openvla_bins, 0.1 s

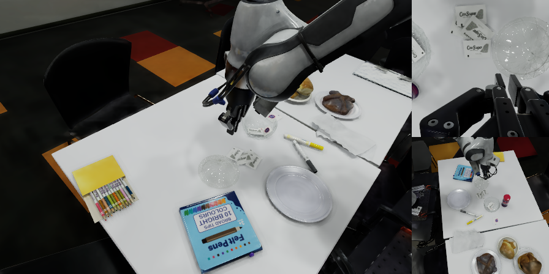R 75 -22 700, -7 68 73, -62 54 -57, 14. Camera 618, 7 -70 -71

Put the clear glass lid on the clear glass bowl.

125 138 129 127 127 127 76
